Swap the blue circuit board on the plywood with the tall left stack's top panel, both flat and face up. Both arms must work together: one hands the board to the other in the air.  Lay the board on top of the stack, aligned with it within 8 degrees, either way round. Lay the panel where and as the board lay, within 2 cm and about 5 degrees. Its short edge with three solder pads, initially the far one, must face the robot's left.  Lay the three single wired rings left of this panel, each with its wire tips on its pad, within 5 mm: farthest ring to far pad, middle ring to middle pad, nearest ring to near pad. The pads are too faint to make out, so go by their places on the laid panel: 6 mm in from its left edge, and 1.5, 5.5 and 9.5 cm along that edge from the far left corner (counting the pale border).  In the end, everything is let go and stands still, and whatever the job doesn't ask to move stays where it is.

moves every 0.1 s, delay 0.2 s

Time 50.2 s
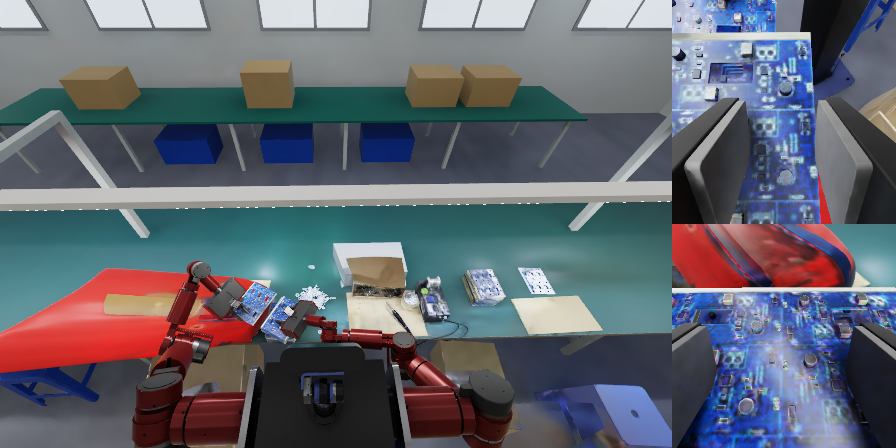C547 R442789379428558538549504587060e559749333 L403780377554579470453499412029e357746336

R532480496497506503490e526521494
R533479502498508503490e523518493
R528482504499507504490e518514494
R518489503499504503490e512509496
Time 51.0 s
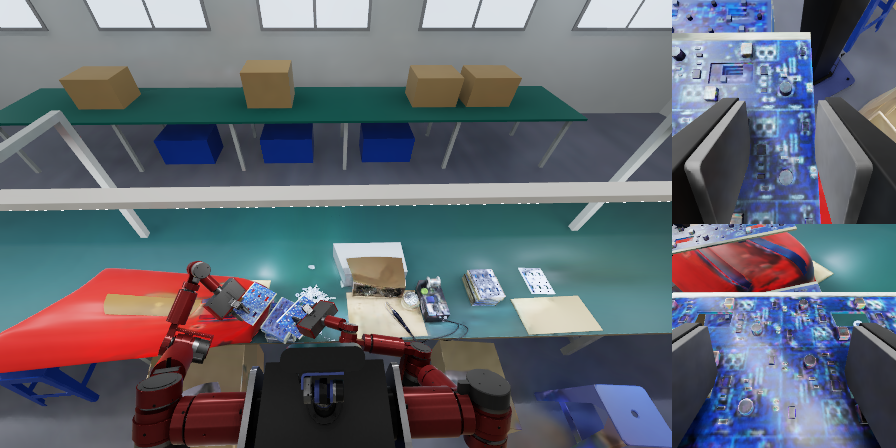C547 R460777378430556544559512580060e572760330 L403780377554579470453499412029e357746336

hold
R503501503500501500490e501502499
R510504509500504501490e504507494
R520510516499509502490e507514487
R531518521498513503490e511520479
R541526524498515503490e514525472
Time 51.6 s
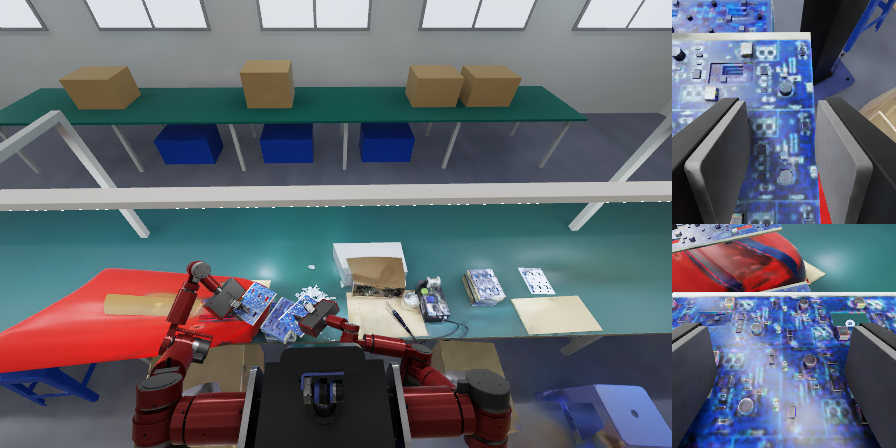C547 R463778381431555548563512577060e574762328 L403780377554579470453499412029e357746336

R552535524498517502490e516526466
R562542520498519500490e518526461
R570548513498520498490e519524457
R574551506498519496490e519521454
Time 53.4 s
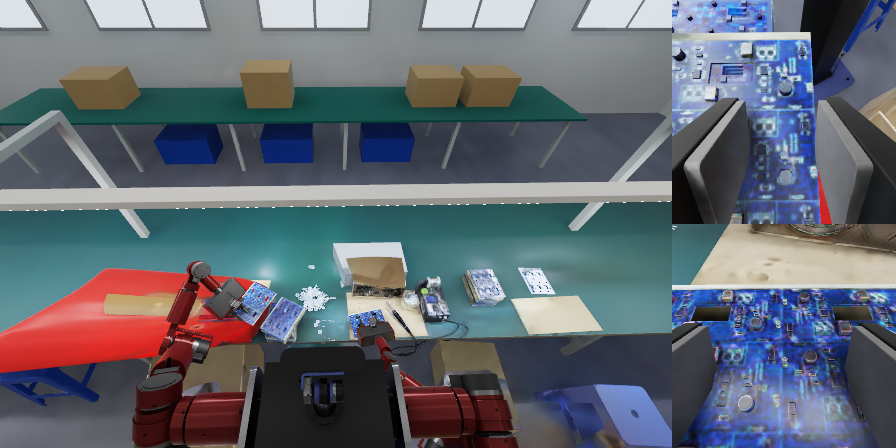C547 R537823390484561578598500520059e593782284 L404781377554579471453499412029e359748335

L578529473500501497490e538534485
L534510485500502497490e517514492
L507501496
hold
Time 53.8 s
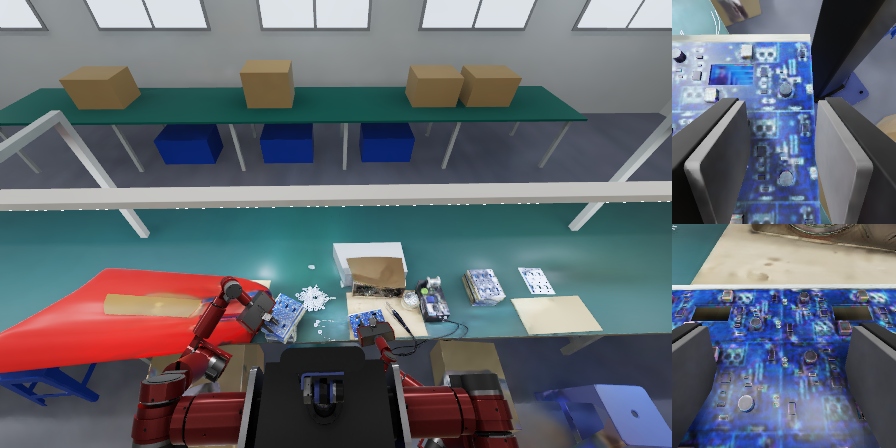C547 R537823390484561578598500520059e593782284 L434794369554579471453500412029e372760331

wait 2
R500501499502500500490
R500503499503500500490
R501505499502500500490
R501504499502500501490
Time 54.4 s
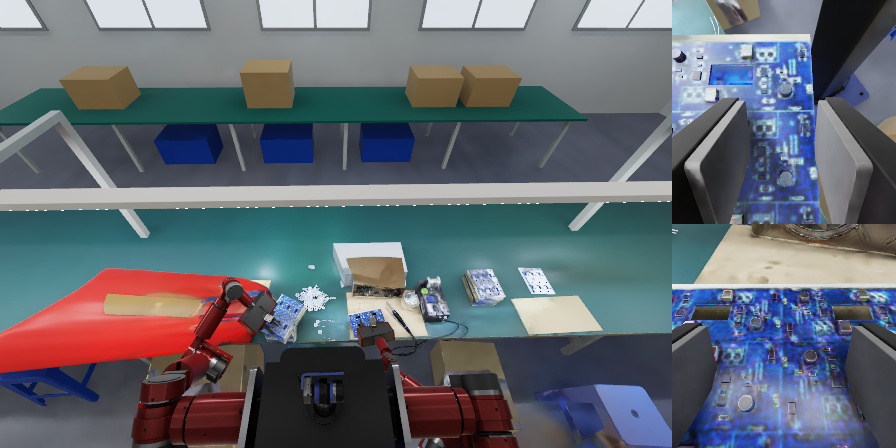C547 R537824390483559579598500520059e593782283 L434794369555579471453500412029e372761331

R501503499502500501490
R501503499 L500502500
R500503499 L500503500
R500502500 L500502500
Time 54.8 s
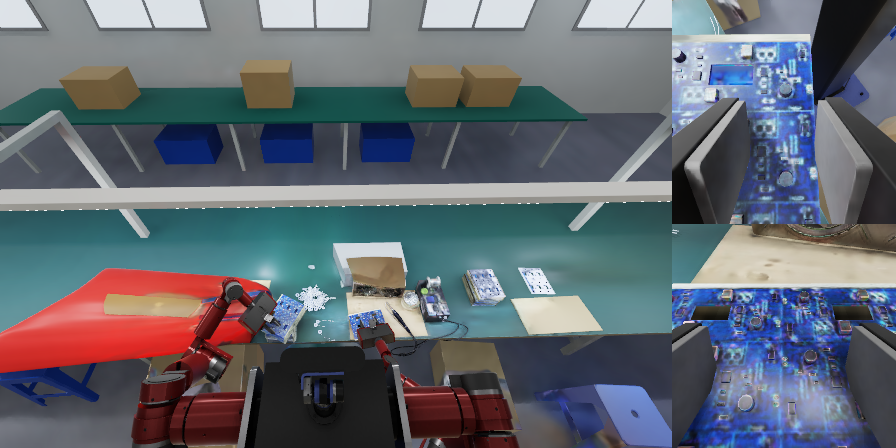C547 R537825390483556581598501520060e594782282 L434794369555579471453500412029e372761331

R500502500 L500502500
L500503500
R500501500 L500503500
R500501500 L500502500
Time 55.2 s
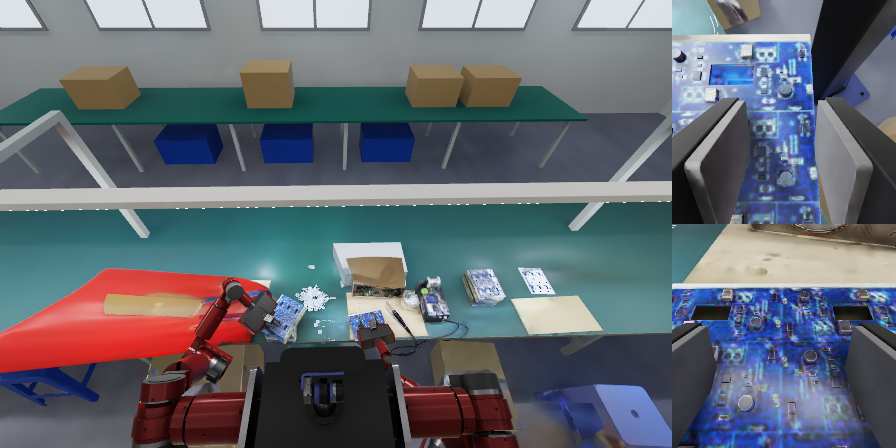C547 R538826390483556581598500520060e594782281 L434795369555579471453500412029e372761331

R500502500 L500502500
L500503499
R500501500 L500503499
R500501500 L500502500
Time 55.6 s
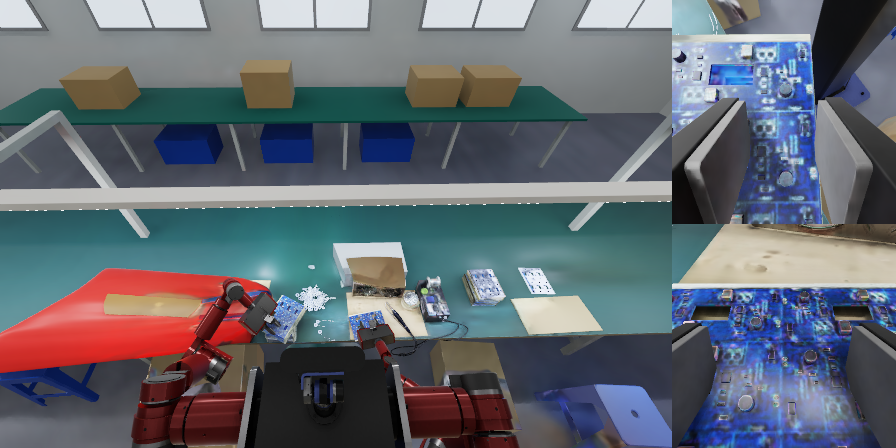C547 R538827390483556581598500520060e594782281 L434796369555579471453500412029e372761330

R500501500 L500502500
hold
hold
hold
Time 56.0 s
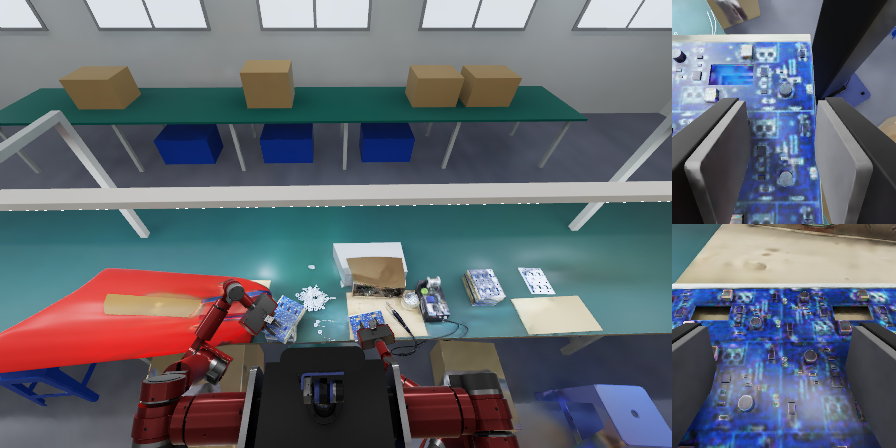C547 R538827390483556581598500520060e594782281 L434797369555579471453500412029e373762330

hold
L500500500499500500514
L500500500499500500514
L500499501500500500505
hold
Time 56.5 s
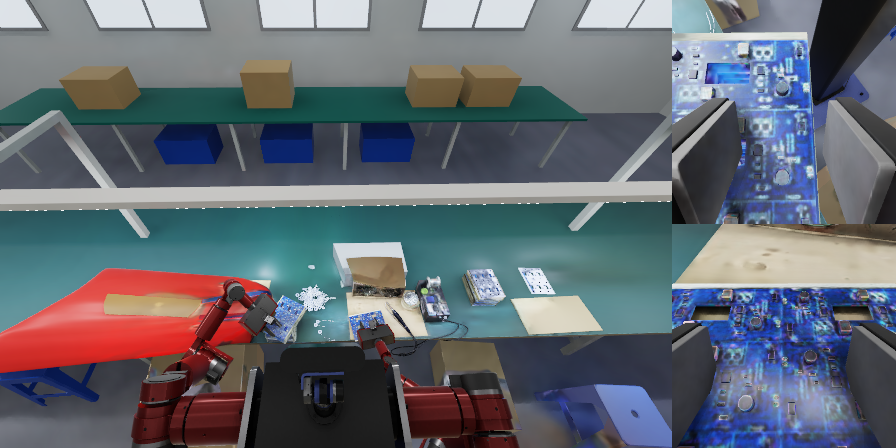C547 R538827390483556581598501520060e594782281 L434797369555578471453500412042e373762330

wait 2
L500494500
L500488500
L500486500
L500486500
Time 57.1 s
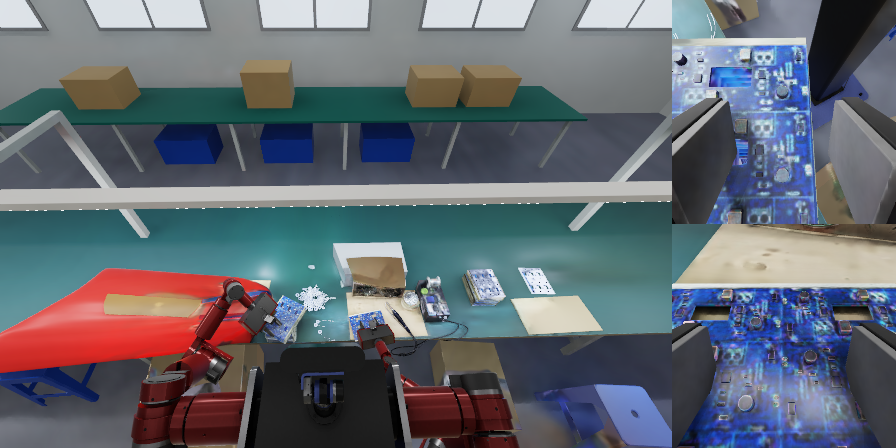C547 R538827390483556581598501520060e594782281 L434795369555578470453500412042e373761331

L500487501
L500486501
L500486501
L500486501
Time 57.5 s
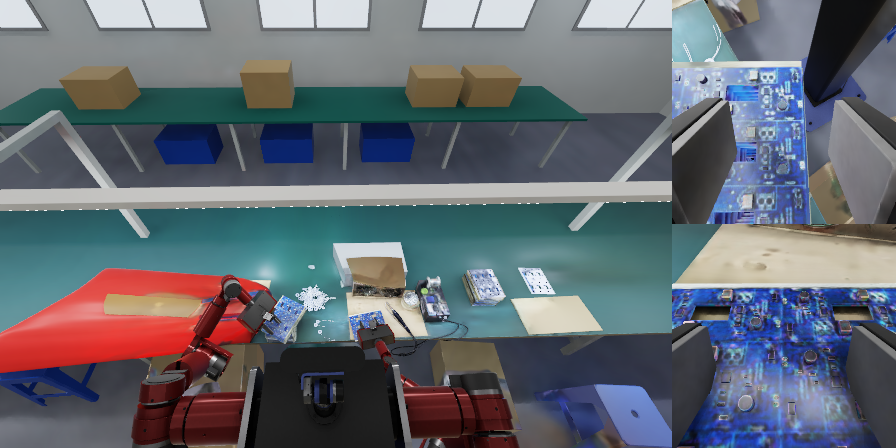C547 R538827390483556581598501520060e594782281 L434789369555578470453500412042e373759332

L501492500
hold
hold
hold
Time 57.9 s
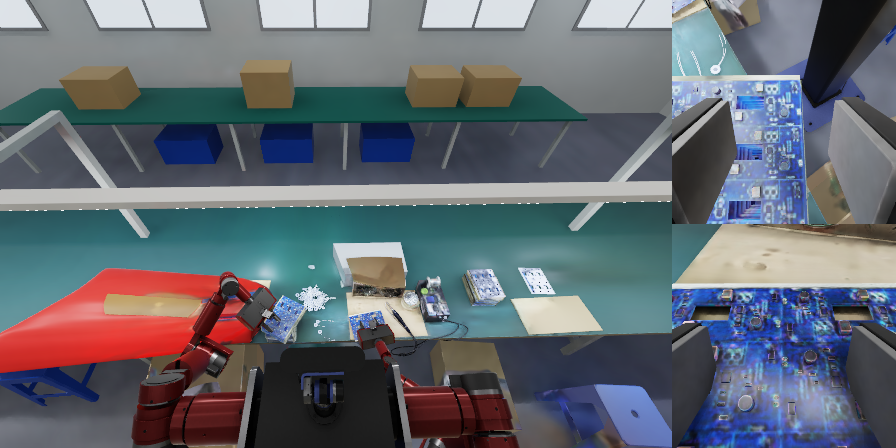C547 R538827390483556581598501520060e594782281 L435785369555578471453500412042e373758334

R500500500500500500514
R500500500500500500513
hold
hold
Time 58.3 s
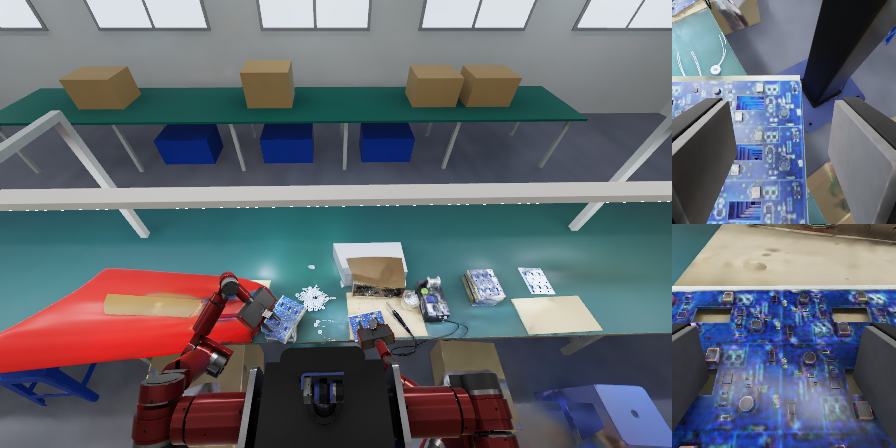C547 R538827390483556581598501520073e594782281 L435785369555578471453500412042e373758334

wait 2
R500494500
R500488500
R499486500
R499487500
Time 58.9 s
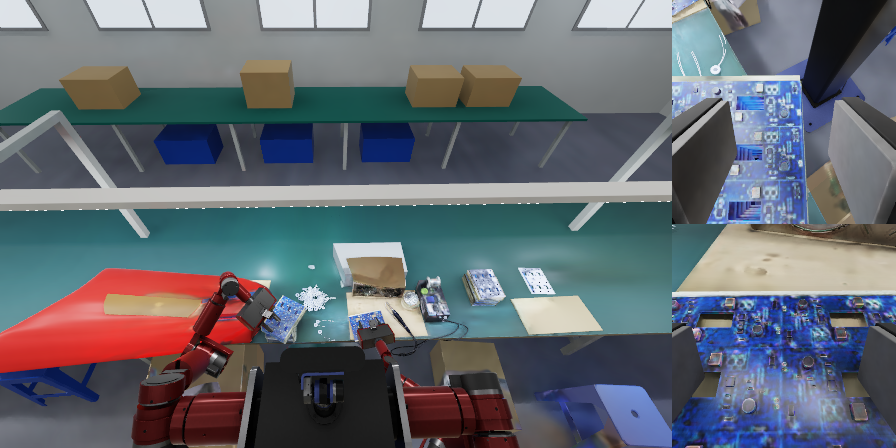C547 R538824390483556581598501520073e594782281 L435785369555578471453500412042e373758334

R500492500
R500497500
hold
hold
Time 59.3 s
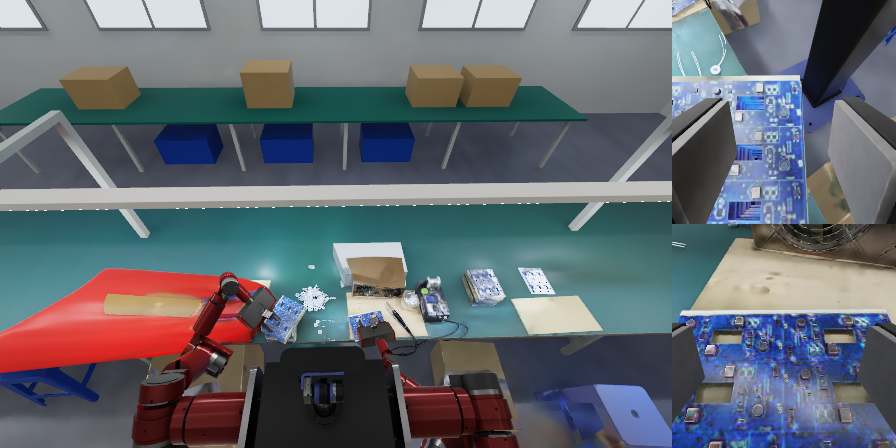C547 R537821390483556581598501520073e594782282 L435785369555578471453500412042e373758334

hold
R498499501e500500502
R494497504499498500500e501500509
R487494506498495500500e504499517
R482491507498493500500e505498523
R478490507497491500500e506496528
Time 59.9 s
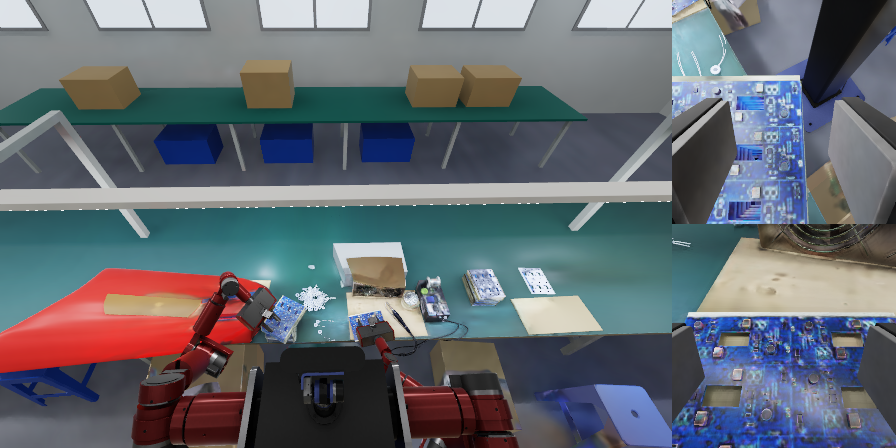C547 R534820391480558579597501524073e595782286 L435785369555578471453500412042e373758334

R476490505495489499500e507494532
R475491501495488498500e507493534
R476493497495487497500e507491533
R479496494495487495500e506490531
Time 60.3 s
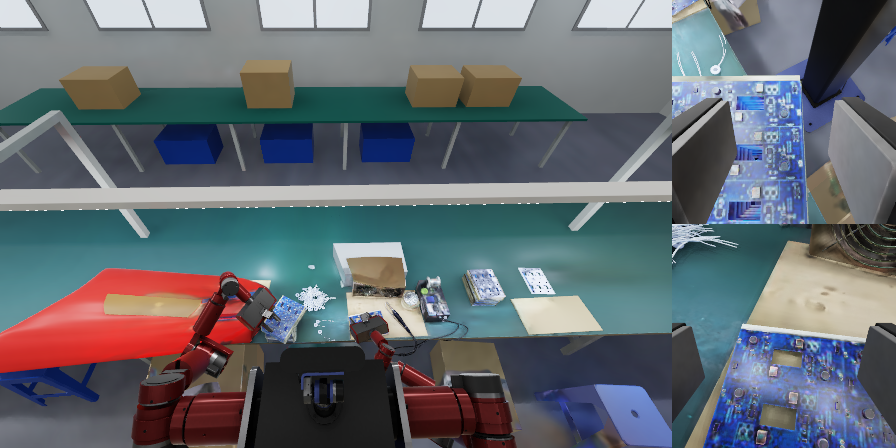C547 R523817391468564570592503539073e597780298 L435785369555578471453500412042e373758334

R483497493495488495500e506489529
R487499492495489496500e505490524
R492499493497492496500e504492517
R496499496499496498500e502495510
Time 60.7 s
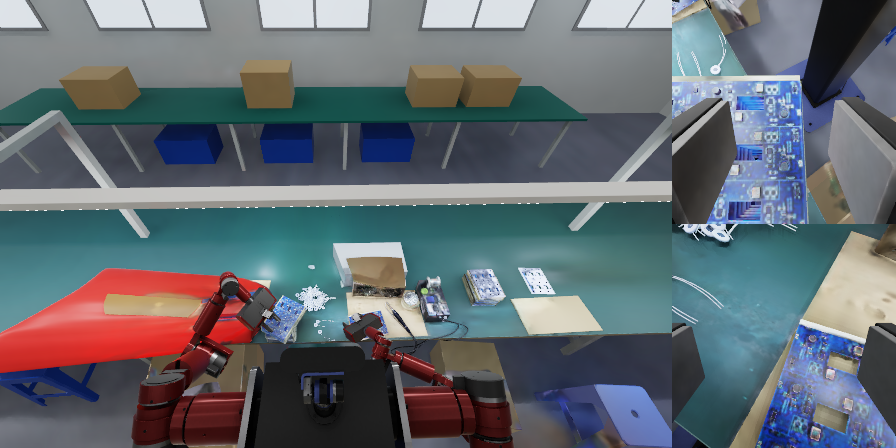C547 R516817387461573557583501556073e599776309 L435785369555578471453500412042e373758334

Re501498504
hold
hold
hold
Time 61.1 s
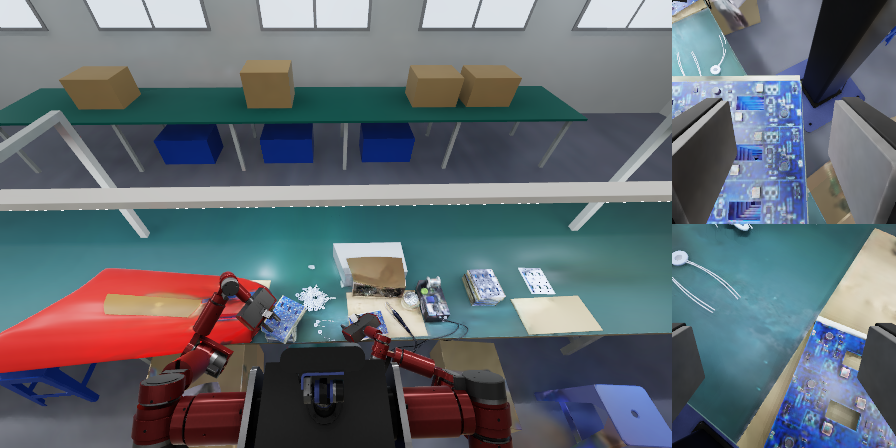C547 R515817386460574554581500559073e600774313 L435785369555578471453500412042e373758334

hold
R496501499499500500500e498499503
R485505496498500500500e491497508
R471508493497501501500e482495513
R461510490496502501500e474492517
R457511490497503500500e468489520
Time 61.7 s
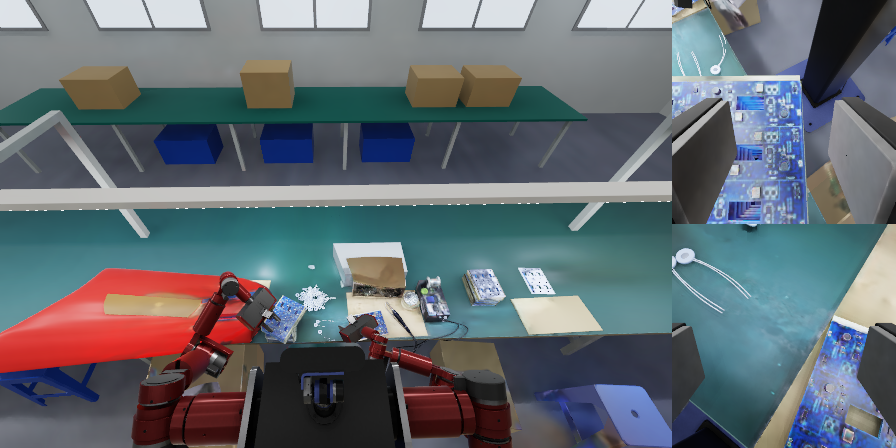C547 R508819384461576552582503558073e595772316 L435785369555578471453500412042e373758334

R457509492499504500500e465486520
R460506495501504500500e464484518
R465503500503505499500e465482516
R471499504505505499500e467482513
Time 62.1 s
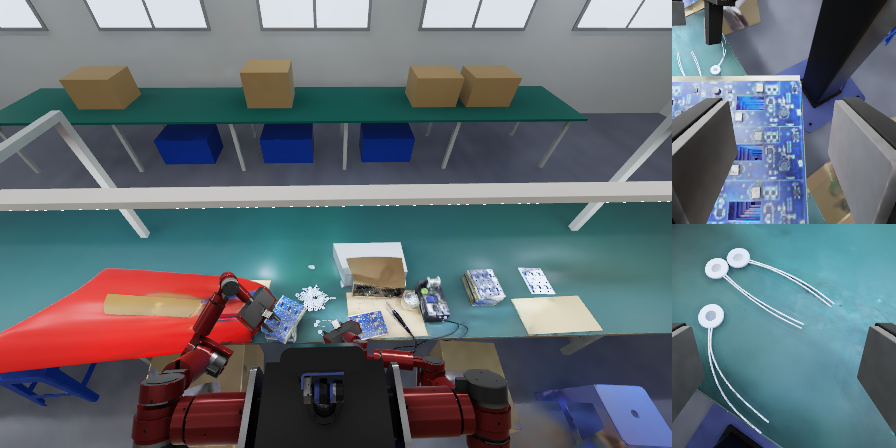C547 R493824380464577552585505552073e583768323 L435785369555578471453500412042e373758334

R477495506506504500500e473484510
R484495506505503500500e479488506
R491496505503502500500e487492503
R496498502e495497501
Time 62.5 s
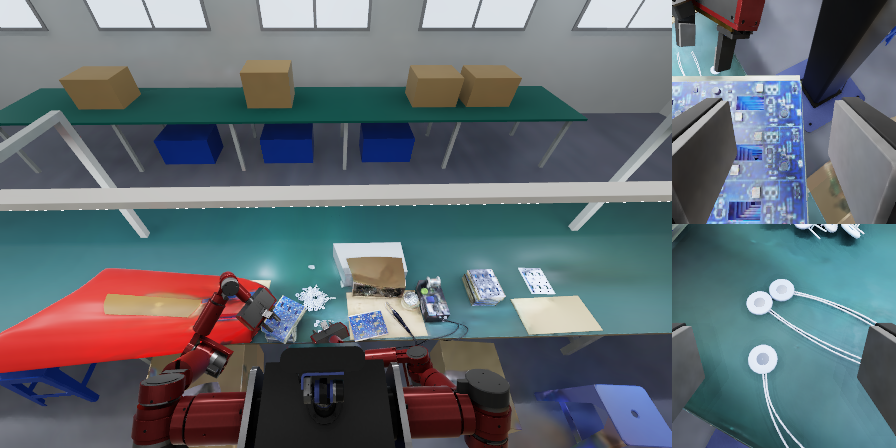C547 R481824382469573560589501545073e571761328 L435785369555578471453500412042e373758334

hold
hold
hold
hold
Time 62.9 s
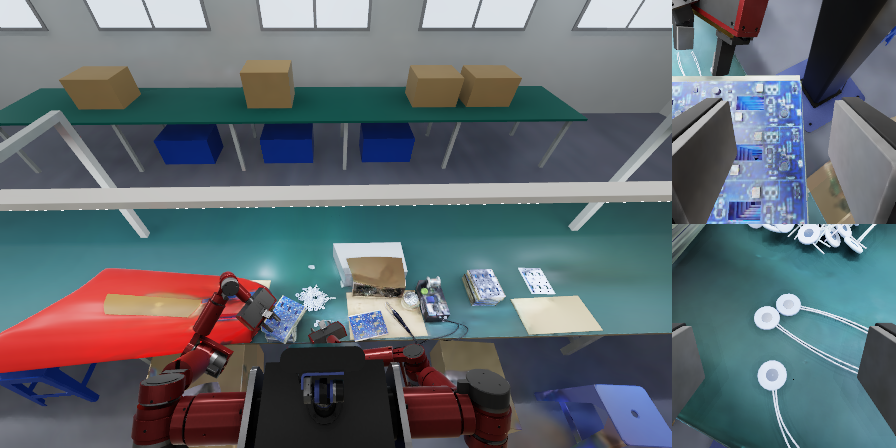C547 R480823382469573561590501544073e568760328 L435785369555578471453500412042e373758334

R498503501501501500500e496499499
R493509506503502500500e486496497
R488511513506503501500e476493495
R485506519509504503500e472491493
R486498520510503503500e474491493
R490495514507502502500e483494495
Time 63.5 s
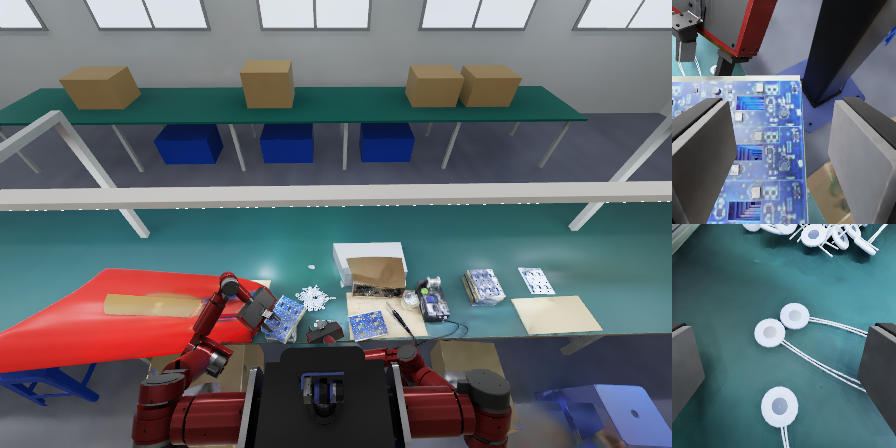C547 R476827388470566569592501539073e561758326 L435785369555578471453500412042e373758334

R495497506e492498497
R499499501
hold
hold
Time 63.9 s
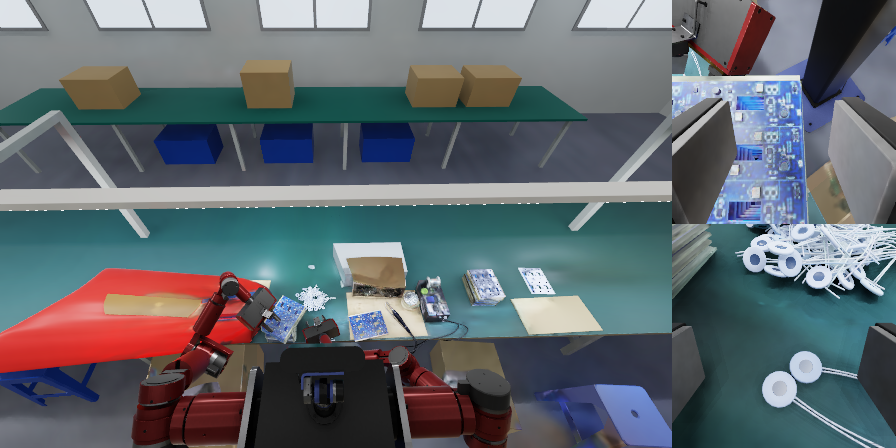C547 R473826391470561573593500538073e555756325 L435785369555578471453500412042e373758334

hold
R500501500500500500490
R500502499500500500490
R500502499500500500481
R500502499500500500481
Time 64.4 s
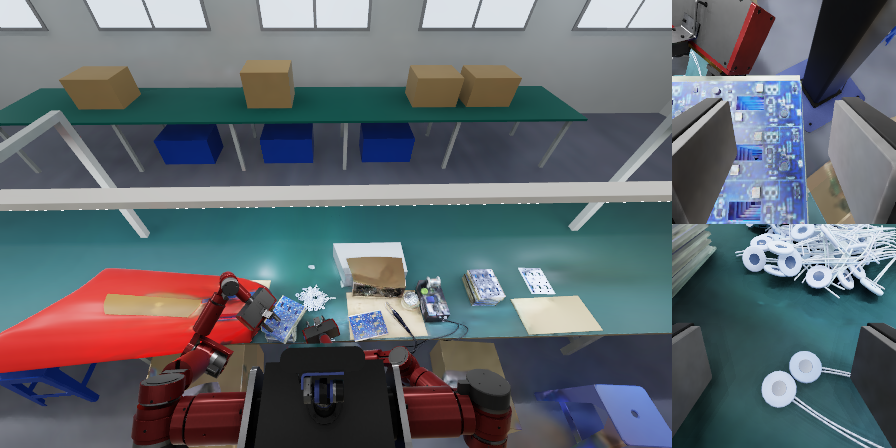C547 R473826391470561573593500537065e555756324 L435785369555578471453500412042e373758334

R500502499500500500481
R500503499500500500481
R500503500500500500490
R500502500
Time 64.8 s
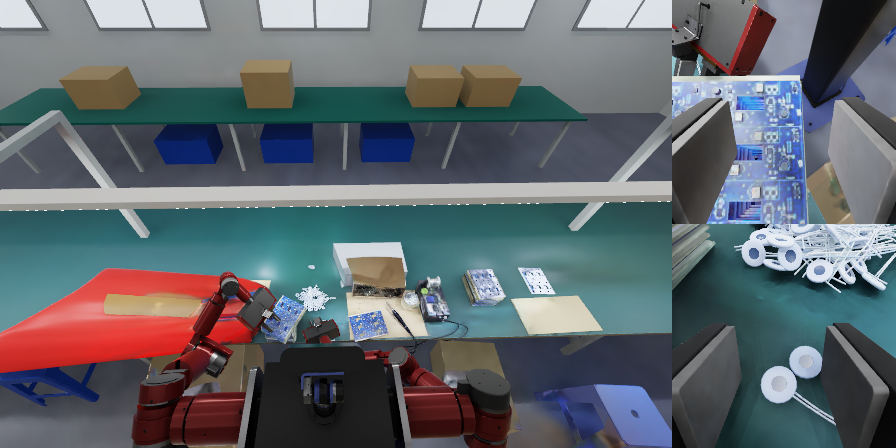C547 R474827391470561573593500537035e555756324 L435785369555578471453500412042e373758334

R499502499
R499502499
R500502499
hold
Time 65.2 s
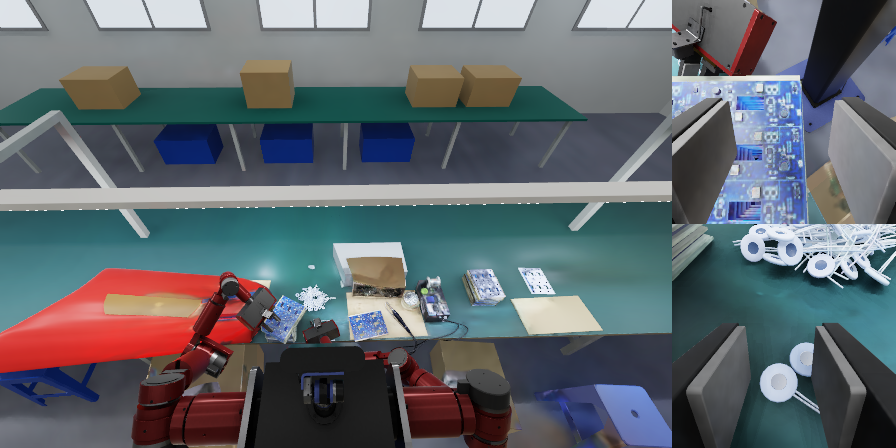C547 R473828391470561573593500538029e554757323 L435785369555578471453500412042e373758334

hold
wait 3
R500500500500500500495
R500500500500500500495
R500500500500500500495
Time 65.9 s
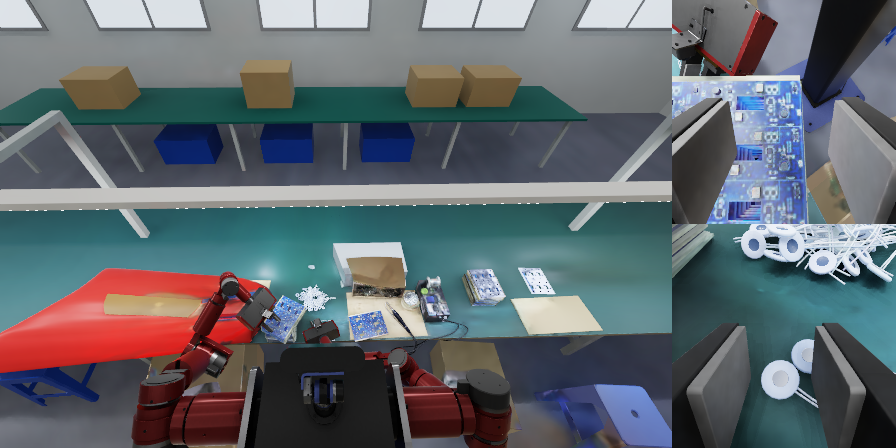C547 R473828391470561573593500538027e554757323 L435785369555578471453500412042e373758334

R500500500500500500495
R500500500500500500495
R500500500500500500495
R500500500500500500495
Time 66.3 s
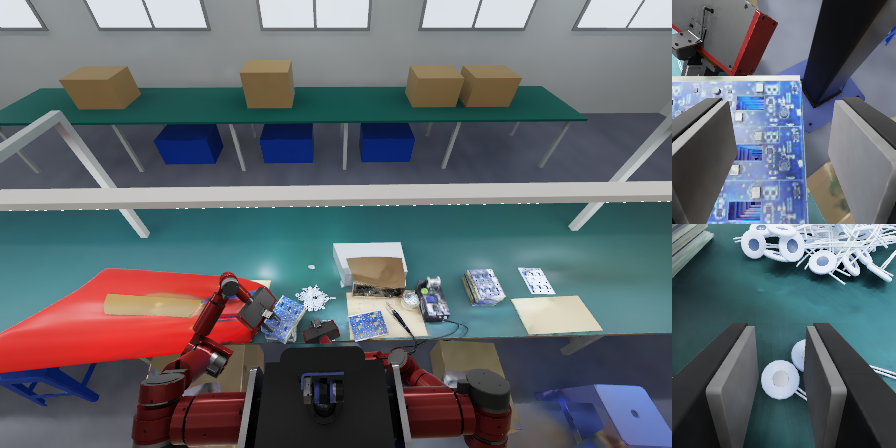C547 R473828391470561573593500538019e554757323 L435785369555578471453500412042e373758334

R500500500500500500495
R500500500500500500495
R500500500500500500495
R500500500500500500495
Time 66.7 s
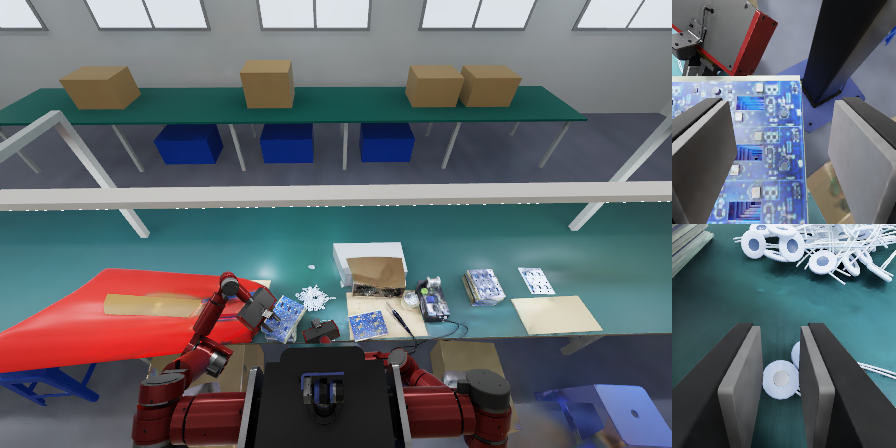C547 R473828391470561573593500538017e554757323 L435785369555578471453500412042e373758334

R500494500500500500509
R500488500
R500486501
R500488501
R500494501
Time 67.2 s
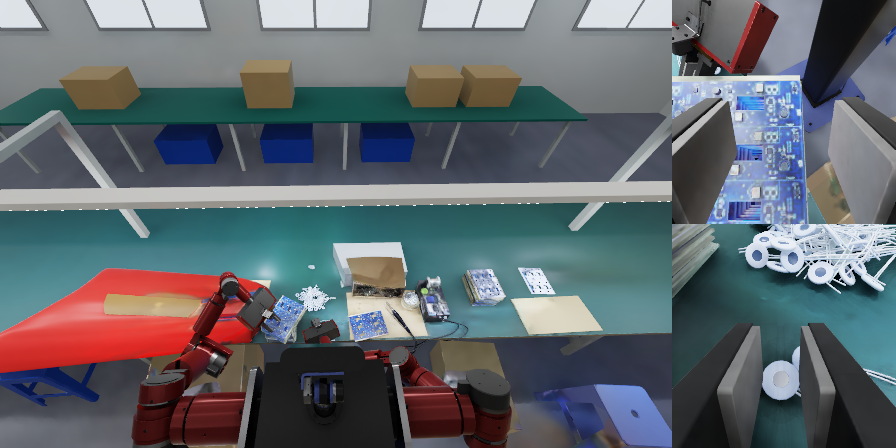C547 R473824390470561573593500538017e556756325 L435785369555578471453500412042e373758334

hold
hold
hold
R502501500500499499500e503500502
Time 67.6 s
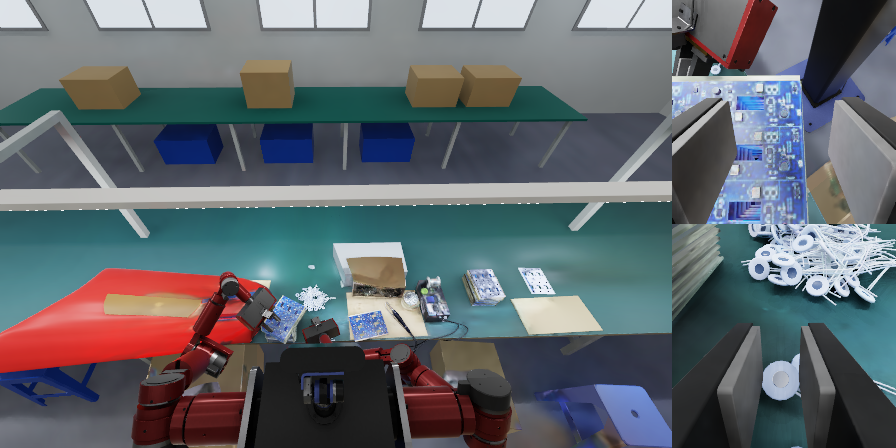C547 R473823390470561573593500538017e558755327 L435785369555578471453500412042e373758334

R508503499501496498500e512500508
R516506499501494497500e523500515
R525508499501493495500e531498519
R531506496501491495500e538496521
R535504494500491495500e543494521
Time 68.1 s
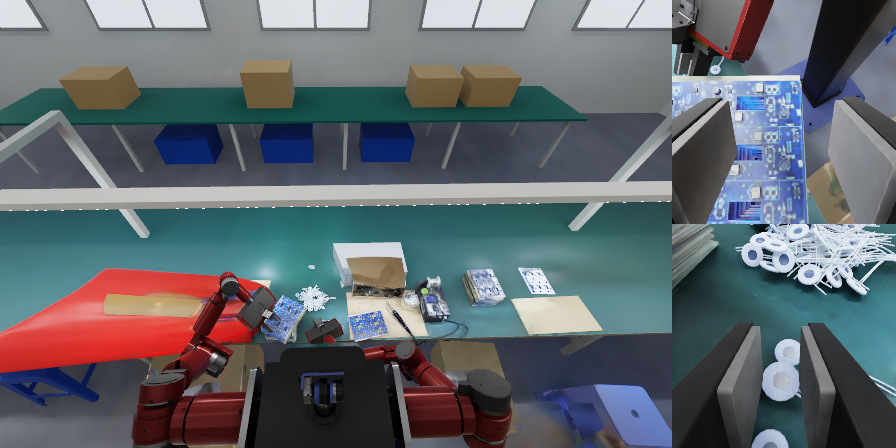C547 R479825389467562571589495546017e566755332 L435785369555578471453500412042e373758334

R536502494499492495500e541492518
R532500492499493497500e537491515
R526498493500496498500e529492510
R517498497500498499500e517495505
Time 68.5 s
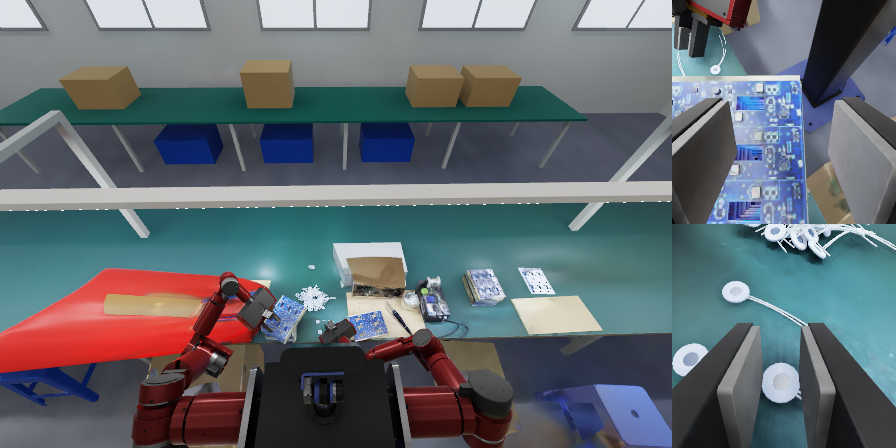C547 R491826386462565566582491556017e579753339 L435785369555578471453500412042e373758334

R506500499e507498502
hold
hold
hold
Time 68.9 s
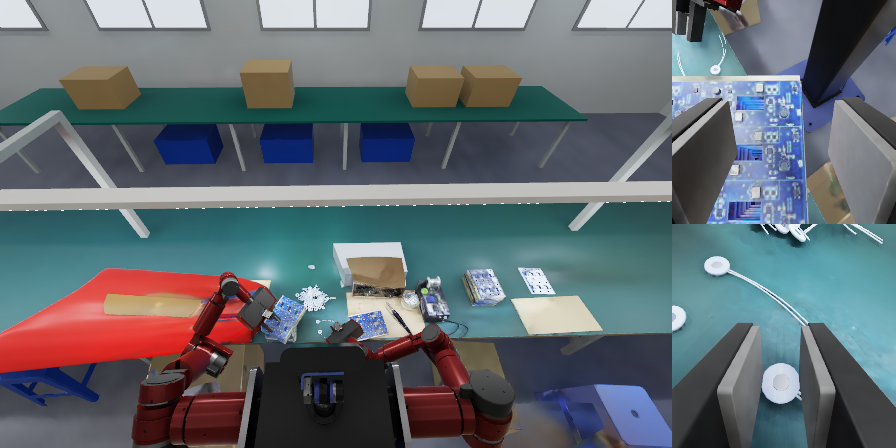C547 R497826384461565565580490559017e586751342 L435785369555578471453500412042e373758334

hold
R500501500
R500502500
R500502500
R500503500e504511492
R500503500e504513490
R501504499
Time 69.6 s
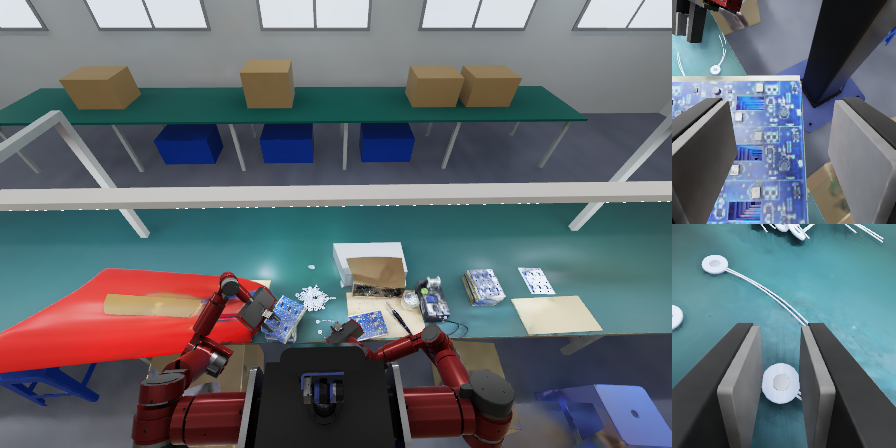C547 R497826385460565565580489559017e587752341 L435785369555578471453500412042e373758334

R500503500
R500503500
hold
Re502506495
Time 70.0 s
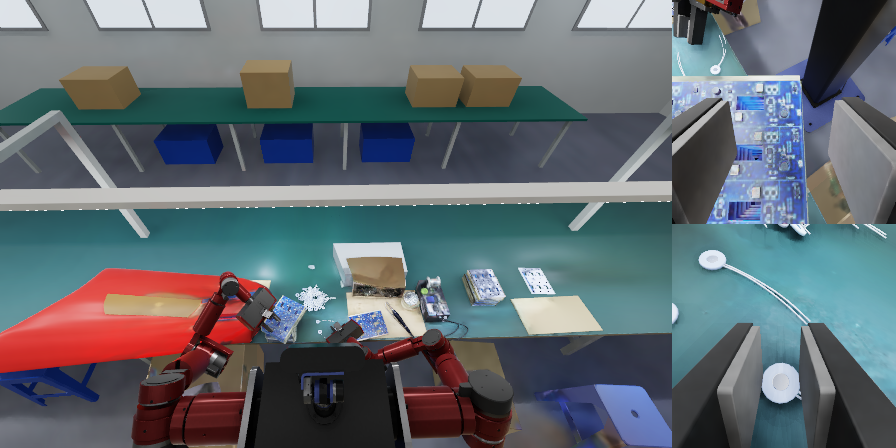C547 R497827385461565565580490559017e587755339 L435785369555578471453500412042e373758334

Re502506495
hold
hold
hold
